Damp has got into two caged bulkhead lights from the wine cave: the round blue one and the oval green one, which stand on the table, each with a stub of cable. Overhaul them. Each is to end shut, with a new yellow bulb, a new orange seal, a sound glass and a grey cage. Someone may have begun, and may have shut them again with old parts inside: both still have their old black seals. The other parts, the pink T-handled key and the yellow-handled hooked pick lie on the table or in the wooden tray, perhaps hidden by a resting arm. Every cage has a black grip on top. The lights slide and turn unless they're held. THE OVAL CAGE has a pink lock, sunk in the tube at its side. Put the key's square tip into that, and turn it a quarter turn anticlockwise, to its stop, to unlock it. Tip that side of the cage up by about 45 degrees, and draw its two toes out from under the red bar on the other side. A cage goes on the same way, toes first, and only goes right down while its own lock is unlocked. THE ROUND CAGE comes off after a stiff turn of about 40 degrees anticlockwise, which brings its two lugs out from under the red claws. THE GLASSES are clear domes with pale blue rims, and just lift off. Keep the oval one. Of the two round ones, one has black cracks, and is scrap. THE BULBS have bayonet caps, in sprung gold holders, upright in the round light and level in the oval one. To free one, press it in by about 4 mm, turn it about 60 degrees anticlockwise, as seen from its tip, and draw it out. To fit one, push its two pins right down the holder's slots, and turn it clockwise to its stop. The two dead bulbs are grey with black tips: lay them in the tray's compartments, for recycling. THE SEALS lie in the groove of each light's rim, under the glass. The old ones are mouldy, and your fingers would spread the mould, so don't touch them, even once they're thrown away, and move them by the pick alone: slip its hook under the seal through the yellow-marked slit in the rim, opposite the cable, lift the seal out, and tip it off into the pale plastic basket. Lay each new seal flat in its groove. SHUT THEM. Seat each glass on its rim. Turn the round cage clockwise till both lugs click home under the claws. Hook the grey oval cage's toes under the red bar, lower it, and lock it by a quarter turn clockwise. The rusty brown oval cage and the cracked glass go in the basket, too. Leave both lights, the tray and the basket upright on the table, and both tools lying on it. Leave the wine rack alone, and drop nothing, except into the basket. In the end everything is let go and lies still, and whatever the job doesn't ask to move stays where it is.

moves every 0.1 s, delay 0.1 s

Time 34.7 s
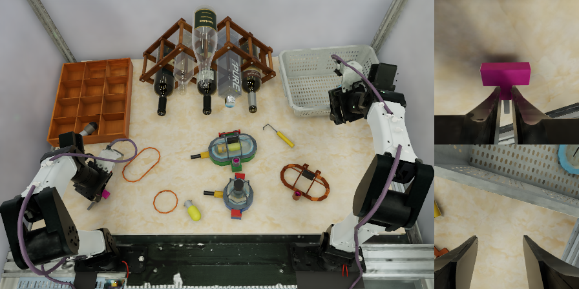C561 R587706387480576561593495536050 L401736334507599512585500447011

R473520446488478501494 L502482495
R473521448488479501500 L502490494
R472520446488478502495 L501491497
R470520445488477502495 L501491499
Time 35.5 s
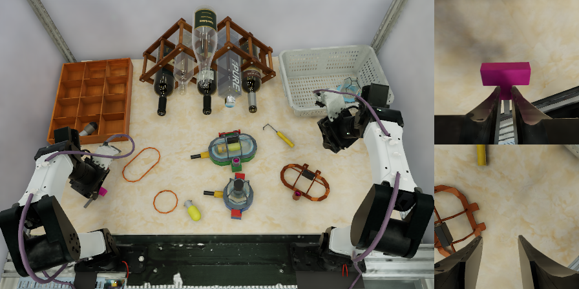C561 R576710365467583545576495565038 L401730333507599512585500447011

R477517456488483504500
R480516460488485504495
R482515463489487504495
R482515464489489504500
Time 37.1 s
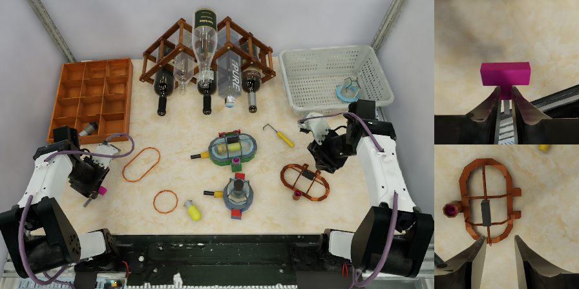C561 R567713349459586529558500582031 L401730333508599512585500447011

R494507486493498503500
R496505492496499502500
R498503497
R500502499
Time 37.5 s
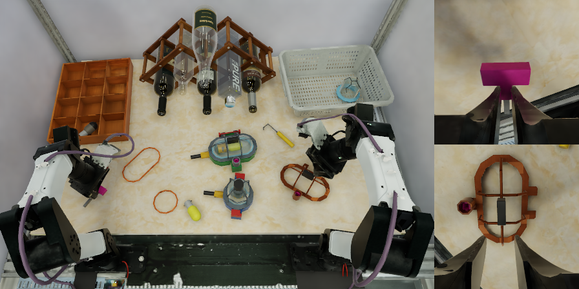C561 R565715345455586523556507583031 L401730333508599512585500447011

R500501501
hold
hold
R501500502
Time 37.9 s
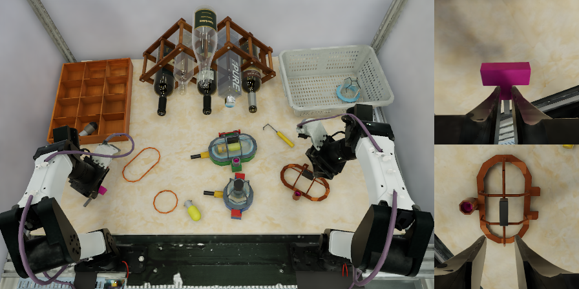C561 R565715345455586522555508583031 L401730333508599512585500447011

hold
hold
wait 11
R495509503
R491516506500499500500
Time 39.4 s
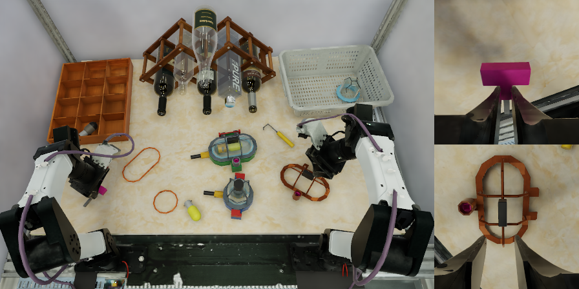C561 R565715345455586523555507583031 L401730333508599512585500447011

R488521507
R491522506
R495518506
R498515505
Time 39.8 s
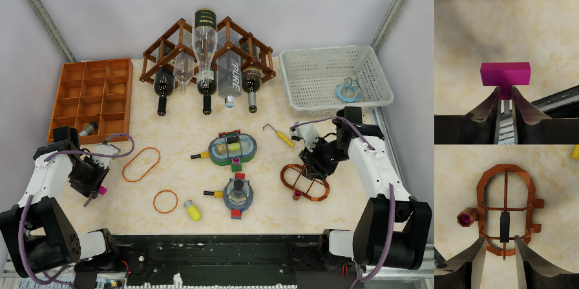C561 R561721347453586520553509584031 L401730333508599512585500447011

R500510504
R501510503
R502510502
R502512500
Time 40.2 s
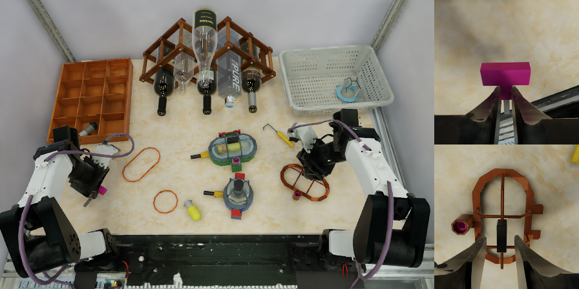C561 R561724348453586522554508584031 L401730333508599512585500447011

R501512499
R501512500
R501508500
R502506500
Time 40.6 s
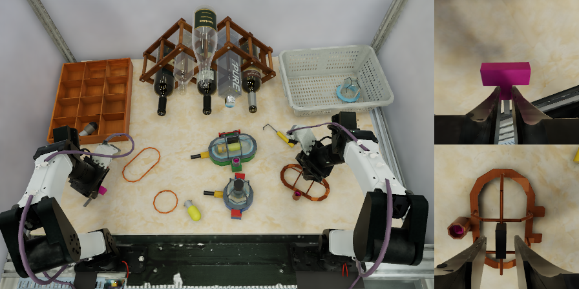C561 R561727348453586522554508584031 L401730333508599512585500447011

R502503500
R502503499
R502503498
R502503498
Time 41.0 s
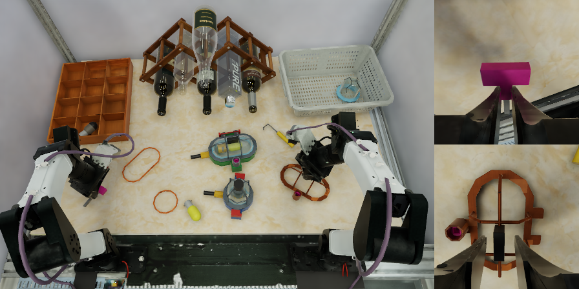C561 R561727348453586523554507584031 L401730333508599512585500447011

R502503498
R502502499
hold
hold
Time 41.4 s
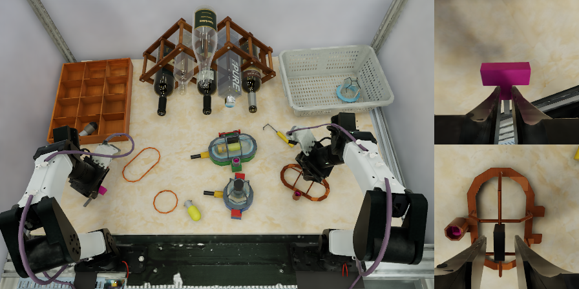C561 R561728348454586522555507583031 L401730333508599512585500447011

hold
hold
R500500500501500500470
R500500500501500500470
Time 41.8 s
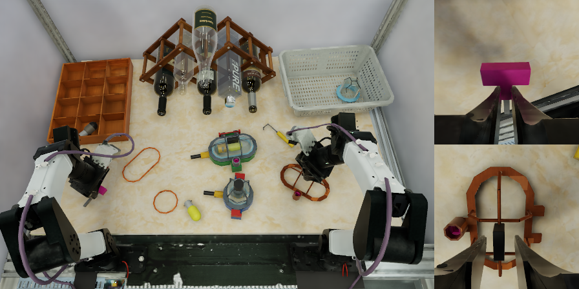C561 R561728348455586522555507583026 L401730333508599512585500447011

R500500499501500500481
R500500500501499500490
R500500500501499500490
R500499500501499500490
R500491500
R500483500
R500469500
R500455500
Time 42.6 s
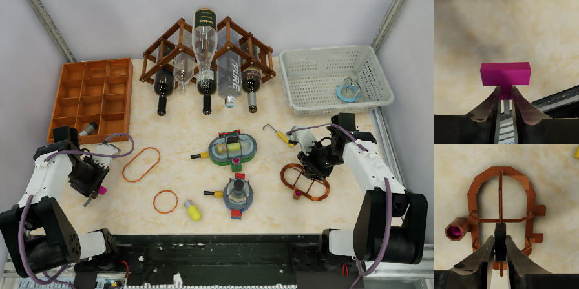C561 R561728347455587521555508583012 L401730333508599512585500447011

R500458503
R499469502
R499484496
R499490496
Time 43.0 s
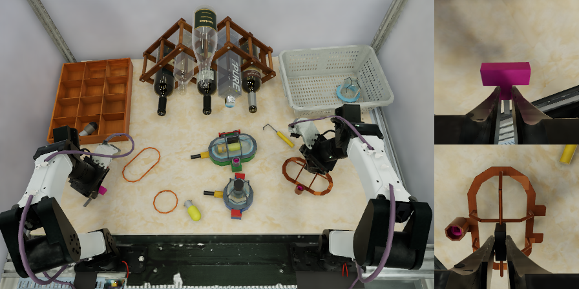C561 R561719348455586523555506583012 L401730333508599512585500447011

R499489499
R499489501
R499489502
R500491503
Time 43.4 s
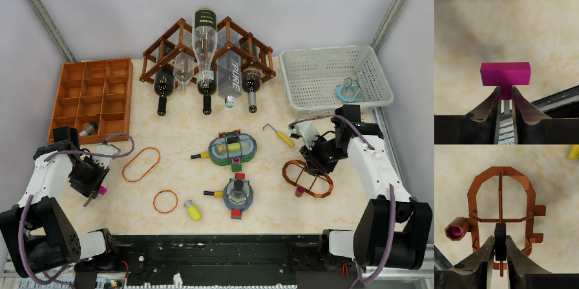C561 R561719347455587521555508583012 L401730333508599512585500447011

R500494502
R500498501
hold
hold
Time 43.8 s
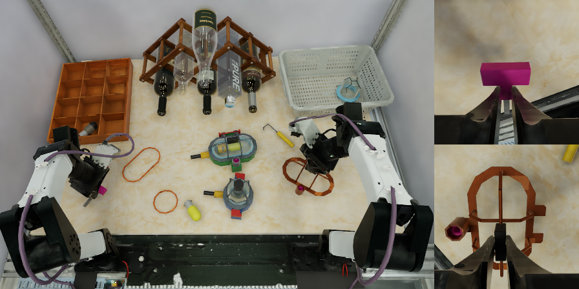C561 R561717348455586522555507583012 L401730333508599512585500447011

hold
R501487509502504500490 L514494501500504496490
R503475517504509501490 L527488502501508491490
R504469521505512501490 L533485502501510489490
R505466522505515501490 L539481502502511487490
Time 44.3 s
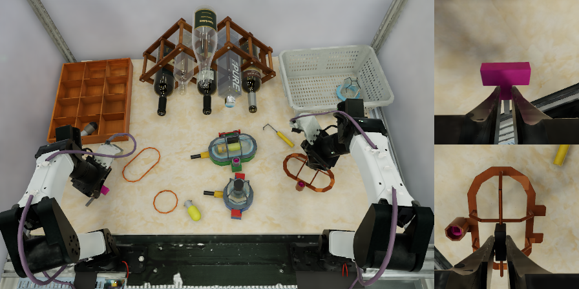C561 R561712351455585527556504583012 L404729334511599512582497443011

R506467520503517501490 L541479501503511486490
R507464521503519502490 L544477500503511485490
R505473516502515502490 L534481500502508488490
R506477518501516502490 L536481499501508487490
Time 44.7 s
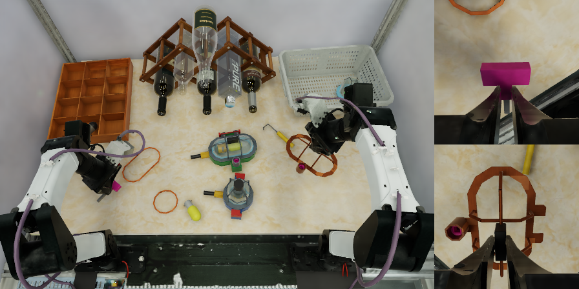C561 R563700358459582539566498575012 L415724335524596512574490434011

R506481520501518502490 L539480499501509486490
R507478525502519502490 L544478499501510485490
R508480530504521502490 L547475500502511484490
R508483534505521502490 L548474500502511483490
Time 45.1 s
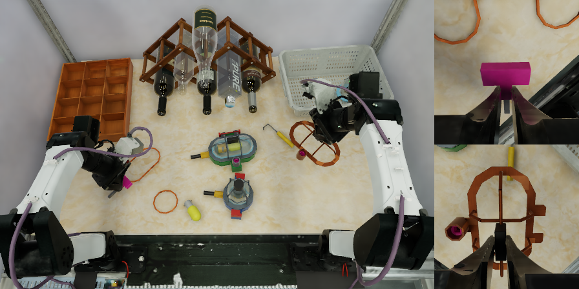C561 R564692363463581547575496566012 L425720336535593510565483426011

R509487535506521502490 L547475499501510483490
R509488539508522502490 L548475499501510483490
R510488541509522502490 L549475499500511482490
R509488542510522502490 L547476499500511483490
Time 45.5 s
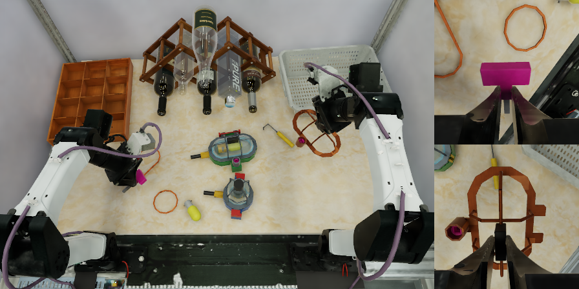C561 R565688369471579554585495553012 L438714337548587507552478417011

R510489544511522502490 L548476500499511482490
R511490545512523502490 L548475499499511482490
R511491544512522501490 L547475500500511482490
R511491546513522501490 L549474501501511482490
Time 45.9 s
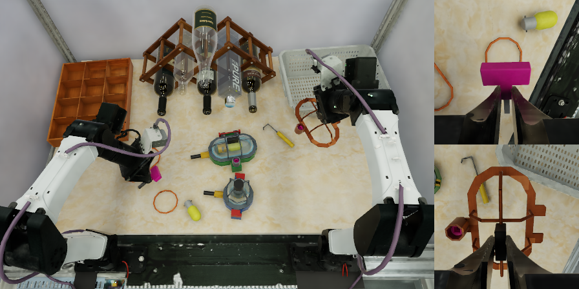C561 R567687376480576562592493538012 L450708337560580500538472412011

R511491547514523501490 L550473503501511481490
R512491546514522502490 L549473504501511482490
R512490547515523502490 L549472504501511481490
R513490547515523502490 L550471504502512481490
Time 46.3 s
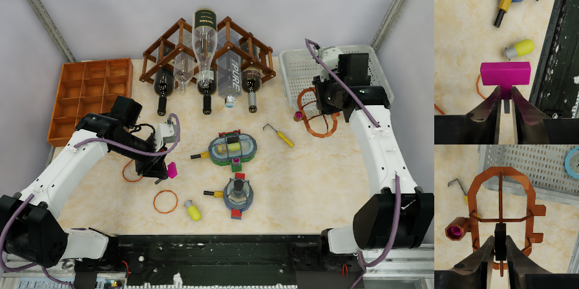C561 R568687385490572569597491523012 L463703337570571493523469408011

R512490546515523502490 L548471503502512481490
R512488546515523502490 L549470503502512481490
R513486546516524502490 L549470503502512481490
R513485545517523501490 L548470502502512481490
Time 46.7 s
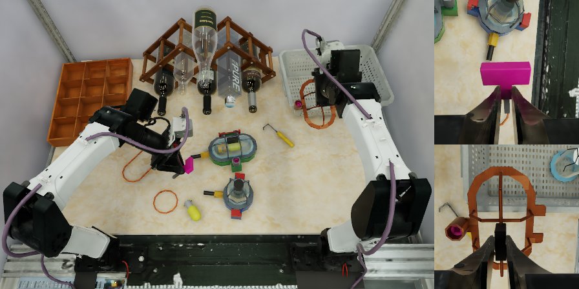C561 R570688393502568573599491506012 L476697338577562485507468405011

R513485545517524501490 L549469502502513480490
R514486545517524501490 L549469502502514480490
R514485544517524502490 L548469502501513481490
R515485544517524502490 L548468501501514481490
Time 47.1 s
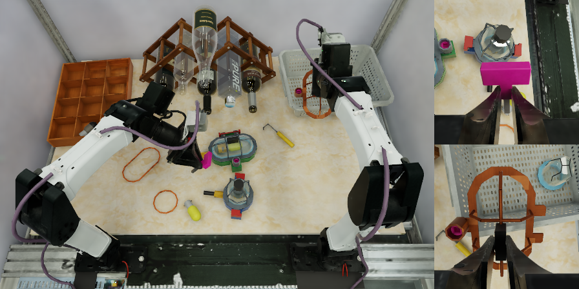C561 R572688402515563576599490489012 L489692339583551477492470405011

R515485543518525502490 L548467500501514480490
R514484541518524501490 L546467499502514481490
R514486542518525501490 L546467499502514480490
R515487543518526502490 L546467499502515480490
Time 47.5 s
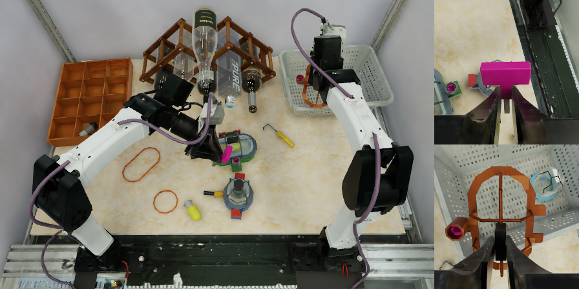C561 R574688411528557577596491472012 L502686341586540467476474406011

R515488539517524502490 L538470498501513483490
R515501535517523502490 L525477497500509487490
R514514531516522501490 L512483495499506492490
R512523524514518501490 L505485495499504494490
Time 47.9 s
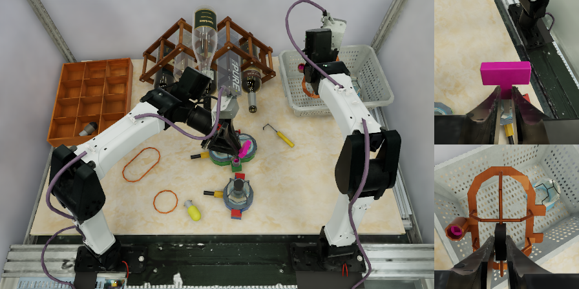C561 R576689420540551576590494457012 L512682342586530460465479409011

R510528519512514501490 L504487495499503495490
R508528511510510500490 L504489496499503495490
R508519508509509500490 L503490496499503496490
R507515509509508500490 L503492496500502497490
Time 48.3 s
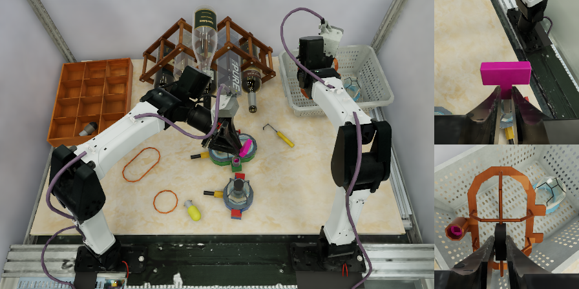C561 R577698423546548574586496450012 L512680341587528459463479409011

R506513509509507500490 L502494497
R506515507508507500490 L502496498
R506517505507506500490 L500498499
R506516505506506500490
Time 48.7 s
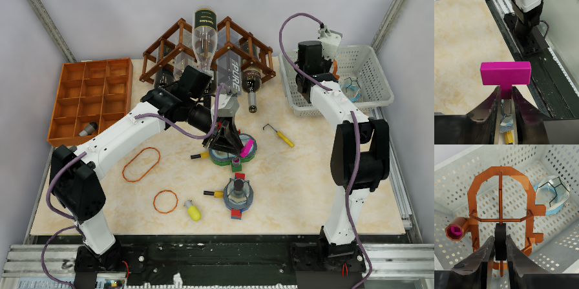C561 R577701424547547575586497449012 L513679340586526457461480410011

R506514505506506500490
R506513506506506500490
R506514505506506500490
R506512504506506500490
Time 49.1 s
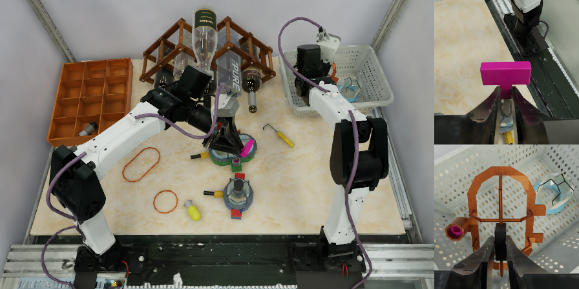C561 R577704424547546576586497449012 L513679340586526457461480410011

R506510503505506500490
R506507504506506500490
R506505504506506500519
R506505504505506500519
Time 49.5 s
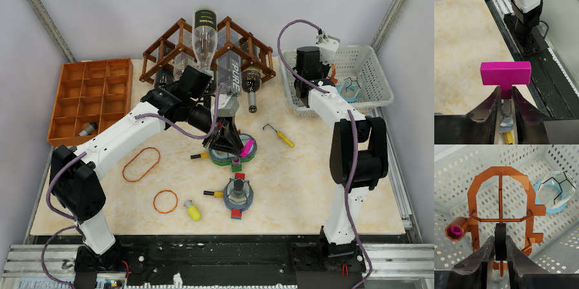C561 R577705424547546576586497449012 L513679340586526457461480410011

R506506503505506500518
R505508502503505500500
R504509500502504500500
R502505500
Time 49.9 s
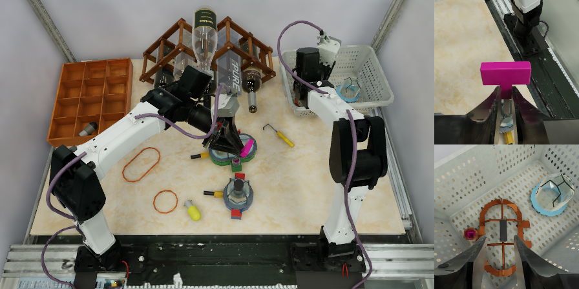C561 R579706425550543575584499445030 L513679340586526457461480410011

hold
R500497501
R499498501
hold
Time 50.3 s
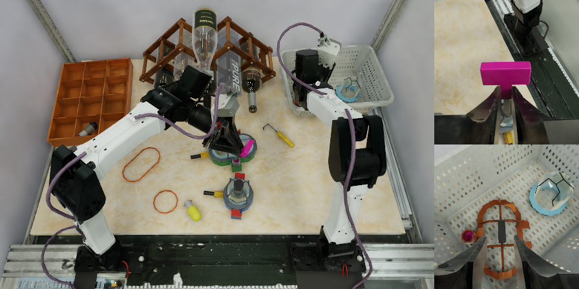C561 R579707425551542575583500444030 L513679340586526457461480410011

hold
hold
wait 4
R499480498
R497462497500498501500
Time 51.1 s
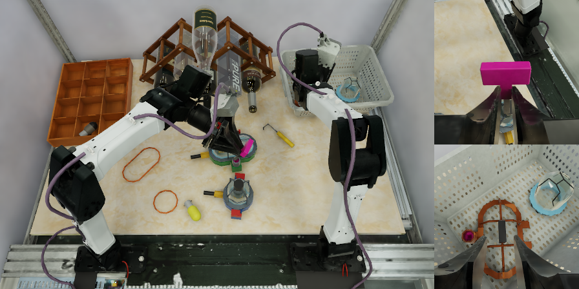C561 R579707425551542575583500444030 L513678340587526457461480410011

R490456486502491502500
R483453474505485503500
R483462471505484503500
R479470467506480503508
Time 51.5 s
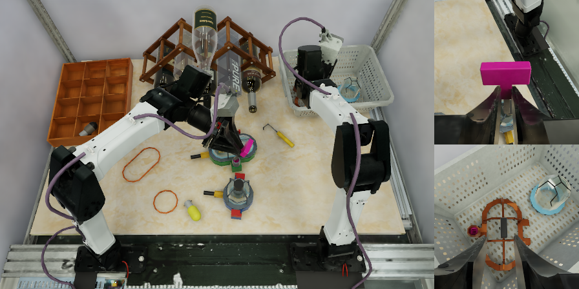C561 R577700421546543578585502448030 L513678340587526457461480410011

R475478469507477504508
R478491474504480503506
R475486473506478503500
R473478474510477504500
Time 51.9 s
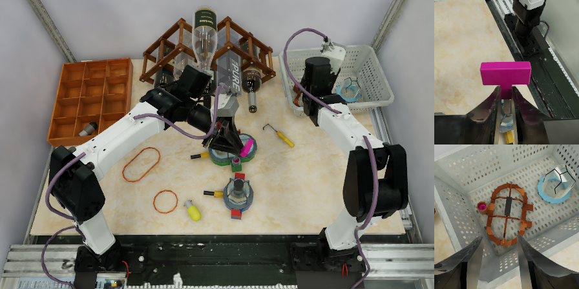C561 R572696411532542585592507462037 L513678340587526457461480410011

R477481477509480503500
R475478474510478503507
R473475474511476504507
R477484476508480503505
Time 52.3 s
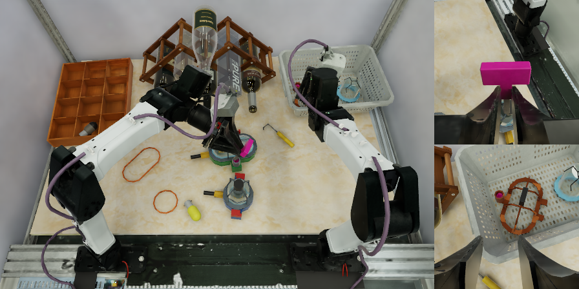C561 R566693403515539591597513478041 L513678340587526457461480410011

R476483472508478503500
R473480471510476503500
R478487474508480502500
R477485470509478503508
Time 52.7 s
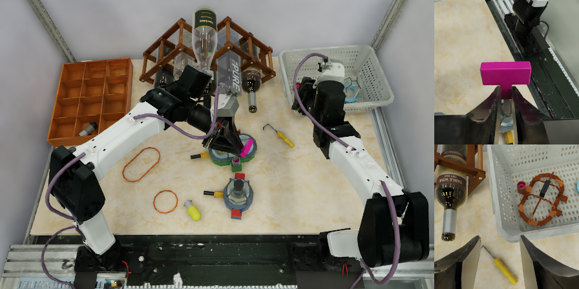C561 R559691394497535594598518497043 L513678340587526457461480410011

R477482469510477503508
R481487473508480502506
R478486470509479502500
R475485467509477503500
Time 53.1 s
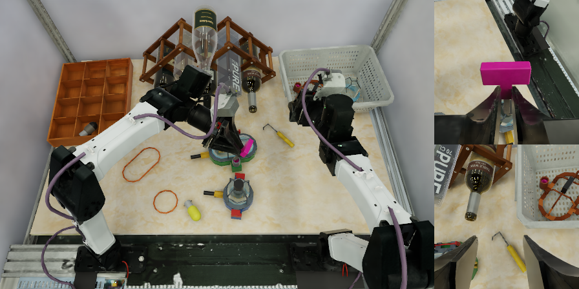C561 R554688386480529594597522514051 L513678340587526457461480410011

R479492471507480502500
R478489468508478502507
R476488465508476503507
R479494470507480502505
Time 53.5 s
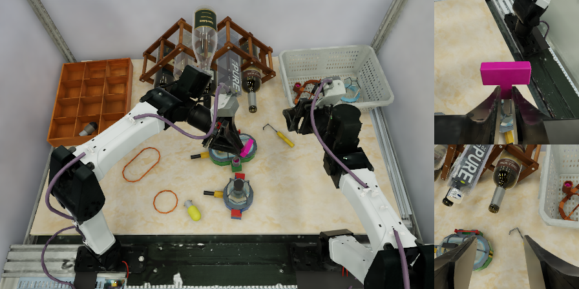C561 R548685378463522590592524531054 L513678340587526457461480410011

R477492465507478502500
R475491463508476502500
R479494468507479502500
R478494465507478502508
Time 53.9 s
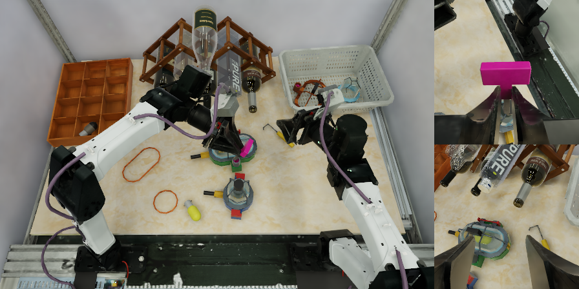C561 R542682369447516583584526548057 L513678340587526457461480410011

R475494462507477503508
R479495468507480502506
R478493464508478503500
R476491461508476504500
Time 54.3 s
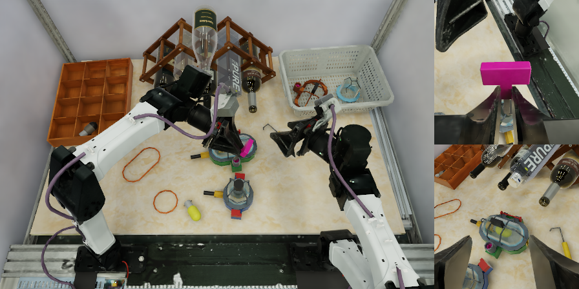C561 R537680360433510574574526563064 L513678340587526457461480410011

R480494466506480503500
R480493465506480503507
R480493466506481503507
R480496467505481503505
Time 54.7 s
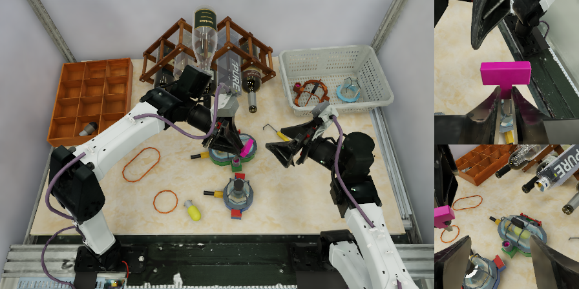C561 R532677352422504563562523575068 L513678340587526457461480410011

R484499473503484503500
R486499476503486503500
R489500479502487502500
R489500479502488502500
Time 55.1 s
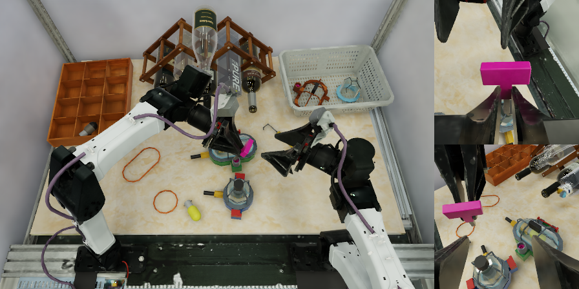C561 R528676346415499553552522583070 L513678340587526457461480410011

R490499481502489501500
R491501482502490501500
R492502483501491501500
R493503484501491501500
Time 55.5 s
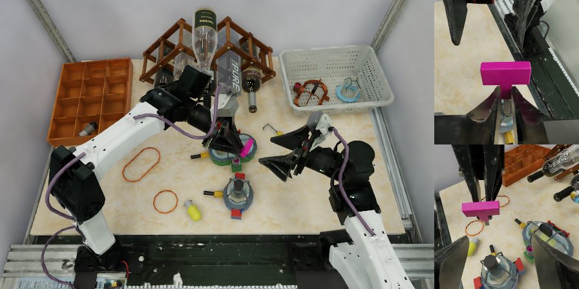C561 R525675342412497547545520587070 L513678340587526457461480410011

R493503484501492501500
R494503487501493501500
R496504490500494501500
R497504493500496500500
